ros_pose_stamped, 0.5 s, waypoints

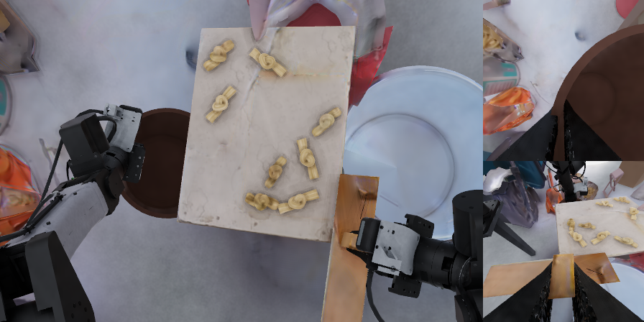R 263 -52 531, 17 81 -56, 97 -24 -6, 22. L 425 375 353, 40 19 -90, -20 -94 -29, 6. Camera 299 -6 1300, 10 16 -98, 2 -99 -16
right_pose: {position: {x: 0.2628, y: -0.0520, z: 0.5308}, orientation: {x: -0.703, y: -0.534, z: -0.353, w: 0.309}}
right_gripper: {position: 0.0215}
left_pose: {position: {x: 0.4246, y: 0.3749, z: 0.3525}, orientation: {x: -0.965, y: 0.126, z: -0.191, w: 0.124}}
left_gripper: {position: 0.0062}

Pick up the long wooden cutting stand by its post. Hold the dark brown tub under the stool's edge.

right_pose: {position: {x: 0.2527, y: -0.0494, z: 0.5355}, orientation: {x: -0.689, y: -0.530, z: -0.358, w: 0.340}}
right_gripper: {position: 0.0000}
left_pose: {position: {x: 0.4469, y: 0.3763, z: 0.3888}, orientation: {x: -0.955, y: 0.122, z: -0.230, w: 0.142}}
left_gripper: {position: 0.0000}
